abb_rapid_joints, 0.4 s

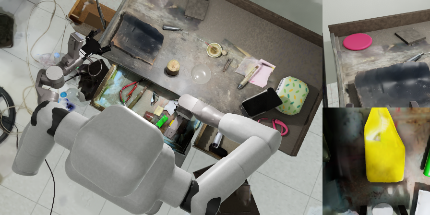R joints 68 27 -123 -96 -29 0 53, 268 -93 -79, 1 0 -100, 12 99 0, 39. L joints 44 14 -28 -123 -18 10 -31, 363 338 163, 92 -25 -29, -27 -96 -2, 70. Camera 67 -79 1259, 14 7 -99, 47 -88 0
T_ROB_R: MoveAbsJ [68.4,26.8,-123.2,-95.7,-29.0,-0.4,53.0], vmax, fine, tool0;
T_ROB_R: g_MoveTo 38.6;
T_ROB_L: MoveAbsJ [43.5,14.2,-28.1,-122.6,-18.4,10.1,-30.7], vmax, fine, tool0;
T_ROB_L: g_MoveTo 70.2;

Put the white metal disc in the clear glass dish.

T_ROB_R: MoveAbsJ [68.3,26.7,-123.2,-95.4,-29.0,-0.3,52.9], vmax, fine, tool0;
T_ROB_R: g_MoveTo 16.9;
